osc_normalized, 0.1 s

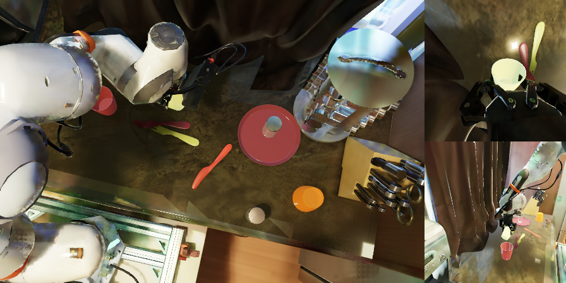R 452 -120 48, -4 10 -99, -97 23 6, 70. Camera 146 -314 1024, 20 4 -98, 22 -98 0

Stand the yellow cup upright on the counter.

[0.001, -0.009, 0.019, -0.114, 0.030, 0.021, 0.33]
